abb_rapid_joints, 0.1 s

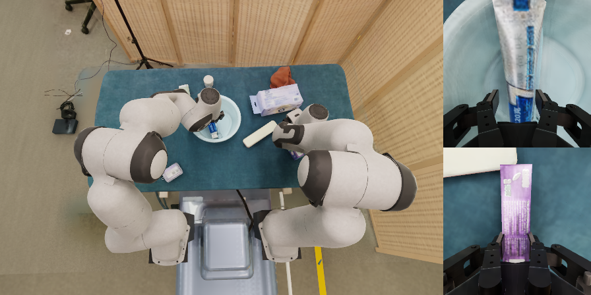R joints 6 3 -19 -157 4 161 -87, 386 -339 60, 2 1 -100, 44 -90 0, 29. L joints 9 19 -30 -134 34 153 -110, 496 58 67, 13 6 -99, 27 -96 -2, 50. Camera 17 3 1126, 31 0 -95, -3 -100 -1
T_ROB_R: MoveAbsJ [5.8,2.6,-18.6,-157.5,3.8,160.8,-87.4], vmax, fine, tool0;
T_ROB_R: g_MoveTo 28.9;
T_ROB_L: MoveAbsJ [9.2,19.1,-29.7,-134.2,34.5,153.4,-109.8], vmax, fine, tool0;
T_ROB_L: g_MoveTo 49.5;

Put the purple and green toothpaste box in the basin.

T_ROB_R: MoveAbsJ [5.2,-4.2,-19.4,-160.1,3.9,160.3,-86.6], vmax, fine, tool0;
T_ROB_R: g_MoveTo 0.4;
T_ROB_L: MoveAbsJ [9.7,19.7,-30.5,-133.3,33.2,153.3,-108.3], vmax, fine, tool0;
T_ROB_L: g_MoveTo 51.7;
